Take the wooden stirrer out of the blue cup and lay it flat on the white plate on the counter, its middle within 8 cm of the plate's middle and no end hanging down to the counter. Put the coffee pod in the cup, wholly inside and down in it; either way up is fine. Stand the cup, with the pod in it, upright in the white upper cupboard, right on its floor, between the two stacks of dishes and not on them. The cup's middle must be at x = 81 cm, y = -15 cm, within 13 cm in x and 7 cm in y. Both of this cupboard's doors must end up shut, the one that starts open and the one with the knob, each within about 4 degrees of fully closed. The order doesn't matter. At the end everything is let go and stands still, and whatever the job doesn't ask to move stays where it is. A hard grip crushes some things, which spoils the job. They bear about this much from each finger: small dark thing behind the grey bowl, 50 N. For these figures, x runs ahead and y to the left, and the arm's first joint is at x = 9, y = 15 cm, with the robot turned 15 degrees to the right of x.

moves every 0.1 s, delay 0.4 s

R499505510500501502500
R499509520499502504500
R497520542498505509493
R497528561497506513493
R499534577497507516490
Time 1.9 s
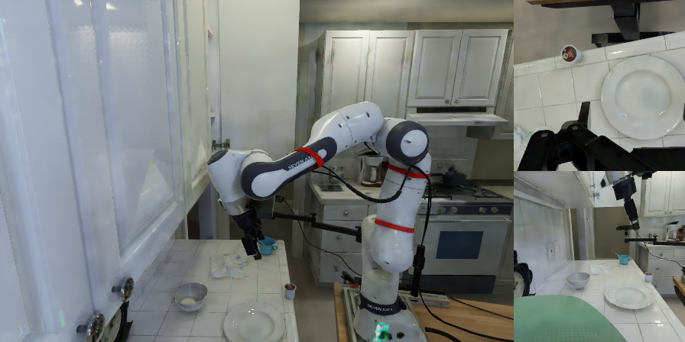C514 R503617451535592518487524404088e596525446

R502536585497507518495
R503537586498508519491
R503536585498507520494
R505536582499508520491
R506535580500508520495
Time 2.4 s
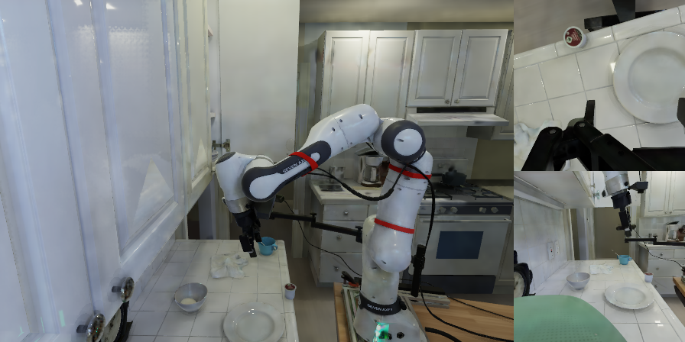C514 R500626468525596512476518405077e596525448

R511535577502509520490
R514535575503510520494
R522534572505512520489
R528533570507513520493
R536531569509514520486
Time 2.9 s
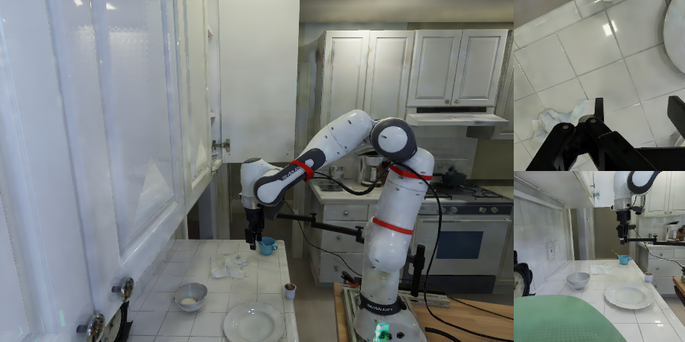C514 R499640502502600508461508408063e597525452

R542529568511515520491
R544529565512513518486
R544530563512512516494
R535526552510508511495
R526523544510506508500e449512517
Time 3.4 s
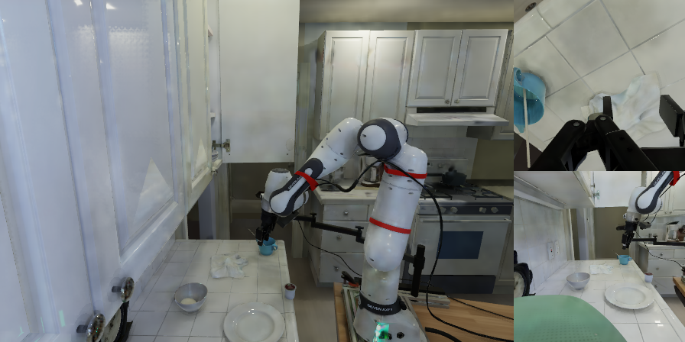C514 R507652531479596517444502417047e594526458

R526524547510505507500e446515520
R522523544510504506500e450515520
R525528549510504505500e449519526
R526532553510503505500e449522530
R521531549509502504500e454521530
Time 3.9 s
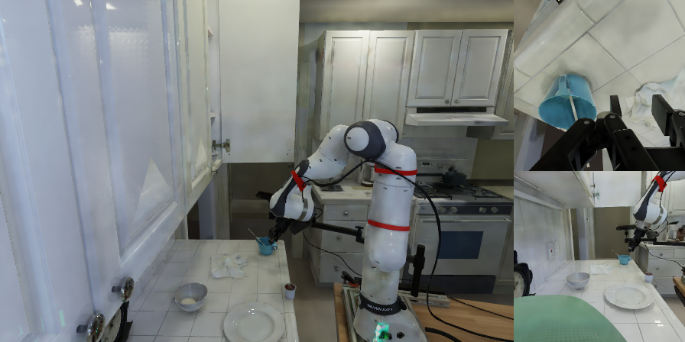C514 R519659547466590526435497424037e588527464

R516527546508500504500e461520528
R509518539507499502500
R503509527505499500500
R497502516503499500500
R494499508
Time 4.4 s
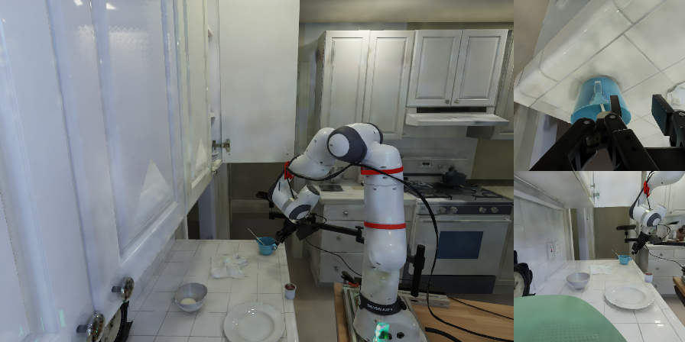C514 R527667557462586533431497427037e577530468

R495498506
R496498504
R497498504
R498499503
hold
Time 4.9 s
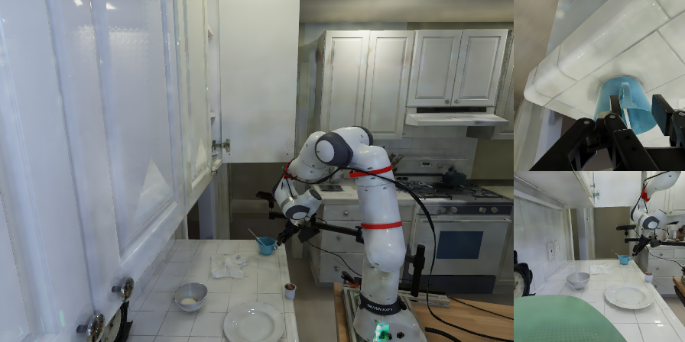C514 R529671564461585536432499427037e571534473

hold
hold
hold
hold
hold
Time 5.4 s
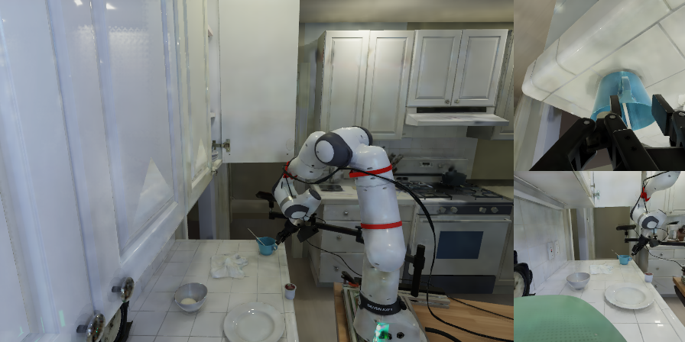C514 R528670565460584537432500427037e571534473

hold
R499508502500499500500
R497517505500497500500
R495527508500496500500
R494534511500496499500
R495532512500498499495
R495527512500499498495
R497518509500499498494
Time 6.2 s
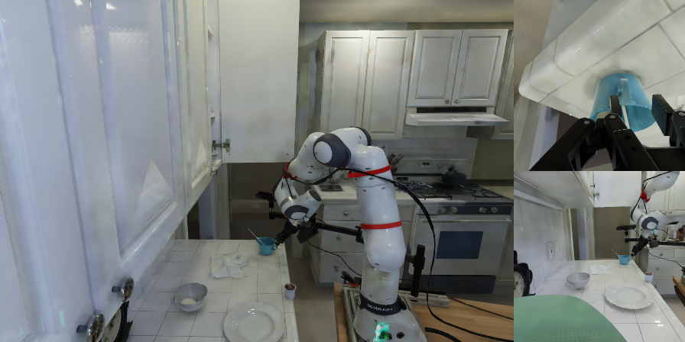C514 R527672565459584536433499426037e569535474

R498509506
R499504503
hold
hold
hold
